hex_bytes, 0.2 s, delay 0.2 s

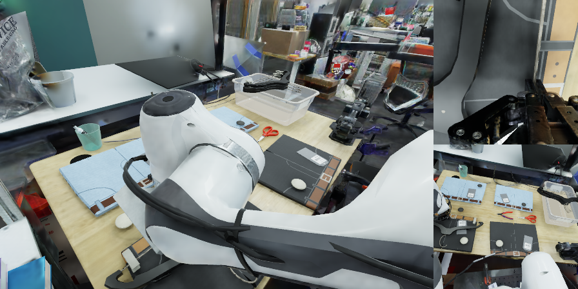R -46 445 313, 2 98 17, -71 -11 69, 5. Camera 481, 4 56 83, 100 -7 0

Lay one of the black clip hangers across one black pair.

8027F4806800800800A32
